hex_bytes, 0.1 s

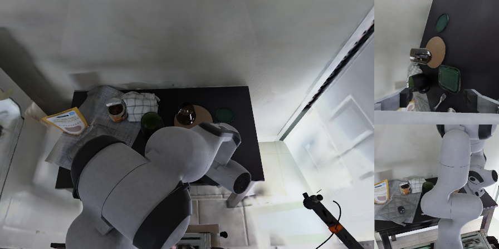R 49 948 362, -39 70 60, 40 71 -58, 78. Camera 1105, 0 89 46, 100 0 0

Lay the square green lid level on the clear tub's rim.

7FC7E67D2800800800000
